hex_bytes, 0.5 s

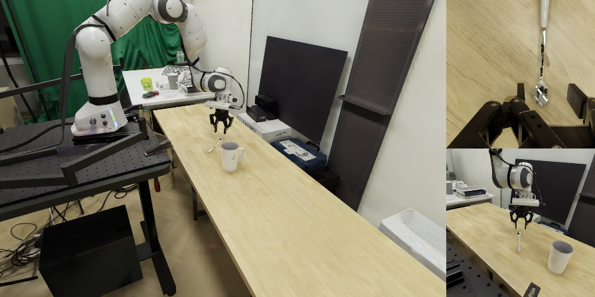R -18 616 1292, -8 98 -19, -92 0 39, 50. Camera 685, 0 49 87, 100 0 0

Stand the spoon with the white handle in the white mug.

75D82092780980B7EB682
